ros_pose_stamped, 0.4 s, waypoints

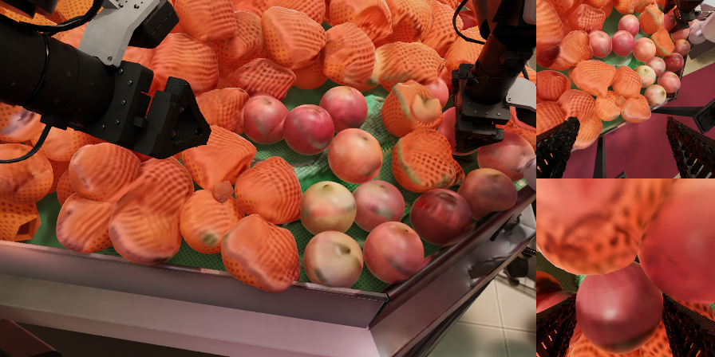R 450 -264 49, 16 0 -99, -98 9 -16, 84. L 225 135 254, 44 -44 -78, -47 -85 22, 94. Camera -77 -1 548, 63 7 -78, 8 -100 -3
right_pose: {position: {x: 0.4497, y: -0.2641, z: 0.0493}, orientation: {x: -0.671, y: 0.737, z: -0.053, w: 0.059}}
right_gripper: {position: 0.0835}
left_pose: {position: {x: 0.2250, y: 0.1351, z: 0.2543}, orientation: {x: 0.921, y: -0.202, z: 0.280, w: 0.178}}
left_gripper: {position: 0.0940}

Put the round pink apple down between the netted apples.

right_pose: {position: {x: 0.4447, y: -0.2633, z: 0.0475}, orientation: {x: -0.670, y: 0.739, z: -0.045, w: 0.052}}
right_gripper: {position: 0.0733}
left_pose: {position: {x: 0.2250, y: 0.1352, z: 0.2542}, orientation: {x: 0.922, y: -0.202, z: 0.280, w: 0.178}}
